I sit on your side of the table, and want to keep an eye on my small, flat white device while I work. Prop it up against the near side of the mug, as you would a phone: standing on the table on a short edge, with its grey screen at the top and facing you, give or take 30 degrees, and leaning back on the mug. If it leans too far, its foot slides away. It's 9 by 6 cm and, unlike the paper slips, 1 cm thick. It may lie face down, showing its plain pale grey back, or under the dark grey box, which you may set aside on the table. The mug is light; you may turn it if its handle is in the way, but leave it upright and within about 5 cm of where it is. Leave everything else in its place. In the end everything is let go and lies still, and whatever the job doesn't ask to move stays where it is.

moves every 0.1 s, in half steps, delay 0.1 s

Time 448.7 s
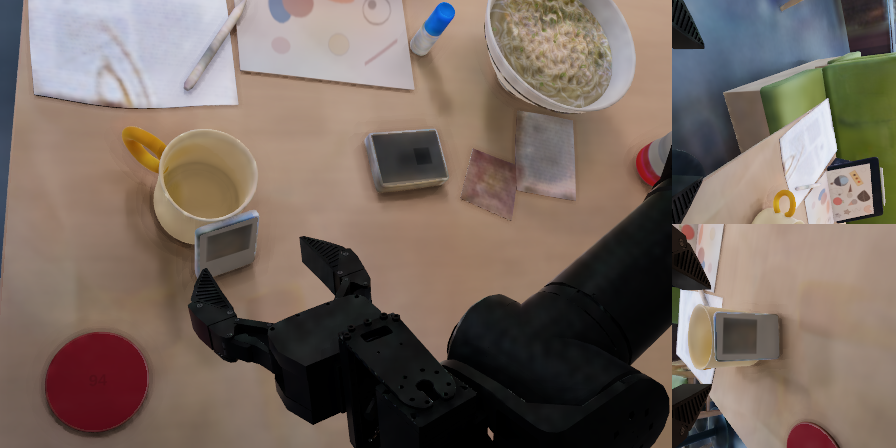C566 R525650295472572564408500460087e618592298 L436647280524557579596497472108e480628174

done
